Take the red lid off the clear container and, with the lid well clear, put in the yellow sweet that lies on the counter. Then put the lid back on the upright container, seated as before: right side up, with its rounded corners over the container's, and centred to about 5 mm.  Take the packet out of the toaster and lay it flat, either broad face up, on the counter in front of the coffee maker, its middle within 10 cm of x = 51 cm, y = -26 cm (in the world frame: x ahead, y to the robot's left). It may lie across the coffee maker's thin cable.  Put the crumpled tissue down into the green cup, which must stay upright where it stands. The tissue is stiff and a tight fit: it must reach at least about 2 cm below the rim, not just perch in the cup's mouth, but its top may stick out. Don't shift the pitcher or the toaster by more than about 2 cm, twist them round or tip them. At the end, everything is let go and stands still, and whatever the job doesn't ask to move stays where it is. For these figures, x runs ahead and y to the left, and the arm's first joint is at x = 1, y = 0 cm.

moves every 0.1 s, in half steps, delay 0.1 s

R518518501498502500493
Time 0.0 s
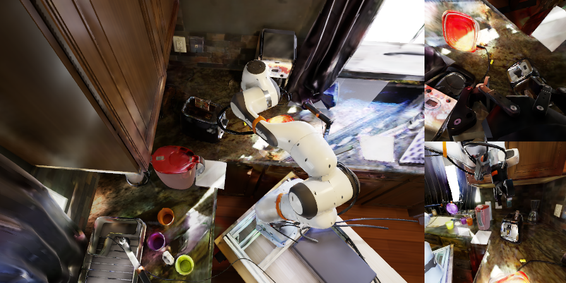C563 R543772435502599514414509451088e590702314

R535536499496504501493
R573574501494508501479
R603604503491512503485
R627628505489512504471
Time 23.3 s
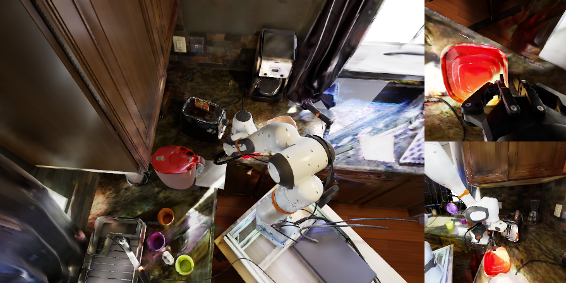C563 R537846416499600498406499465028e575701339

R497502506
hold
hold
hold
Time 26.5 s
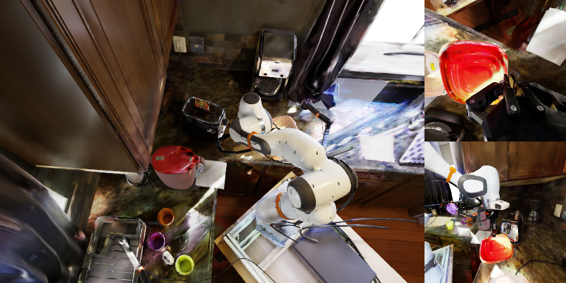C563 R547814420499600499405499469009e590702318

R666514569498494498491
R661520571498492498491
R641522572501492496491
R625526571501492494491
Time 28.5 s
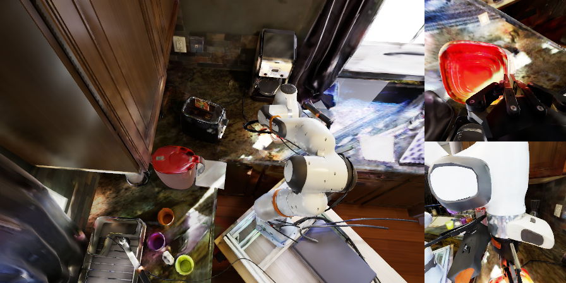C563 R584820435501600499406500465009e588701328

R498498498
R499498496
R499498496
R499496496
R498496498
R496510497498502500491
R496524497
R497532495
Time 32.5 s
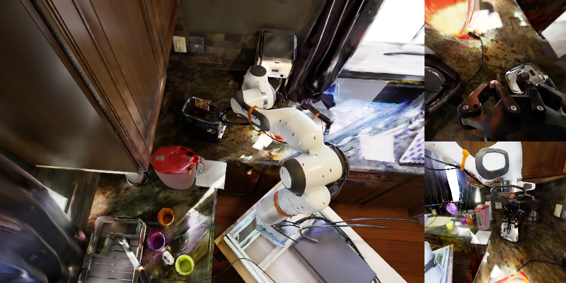C563 R538796447492599507426499432042e584701333

R343442559502446502508
R343442561504444503505
R358448558504450503507
R375452554502454502500
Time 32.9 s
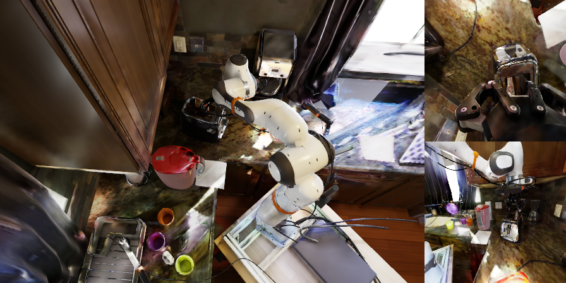C563 R513787453486599508445499416052e575702341

R410466545500464500500
R438474537500472498500
R470486528500482498500
R489492517498488498500
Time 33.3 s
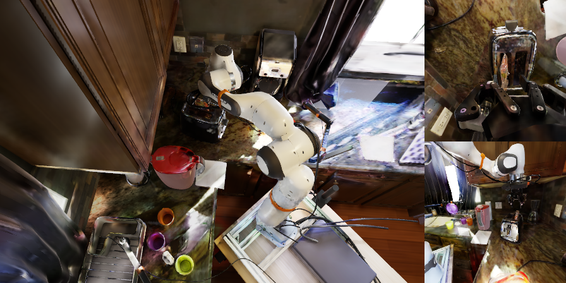C563 R497782459484598508459500409055e567704348

R503496509498490498500
R507498505498492498500
R510498503498492500500
R510500501496494499500
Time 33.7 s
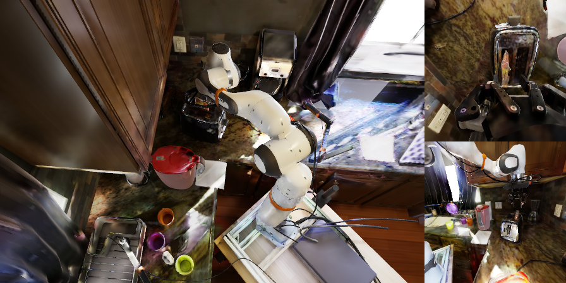C563 R496781460484598508461501408055e565705350

R510500503
R509500505
R507500505
R504500503
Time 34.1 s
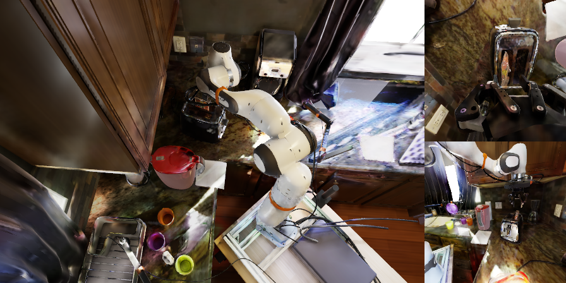C563 R497781460484599506463500407055e565705351

hold
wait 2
R483518504502498500500
R466534509502496500500
R455566514
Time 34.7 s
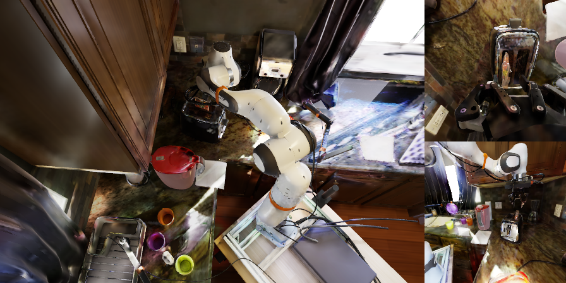C563 R497782461484599505464499407055e564705351

R446590520
R459588518
R472578514
R485546506
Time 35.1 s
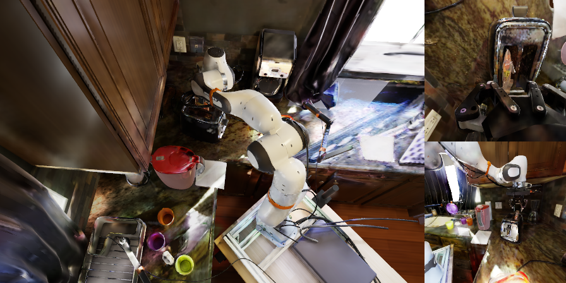C563 R491793463485599504465499406055e559707355

R492520501
R494502497
R495498495
R495498495
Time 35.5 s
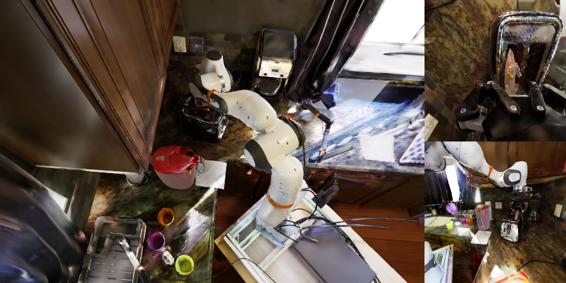C563 R490797464485599504465499406055e557709357

R495498495
R497498491
R500500490
R501498490
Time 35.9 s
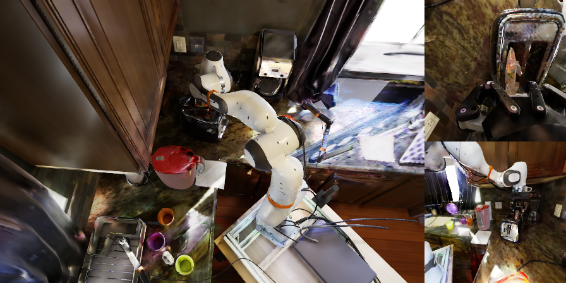C563 R489797464484599506465500406055e558709357

R503498492
R503498496
hold
hold
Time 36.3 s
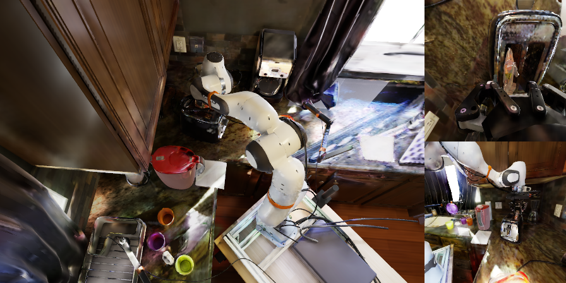C563 R490797463484598506465500406055e559708356

hold
hold
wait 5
R499502504500498498460
R499502504500498498460
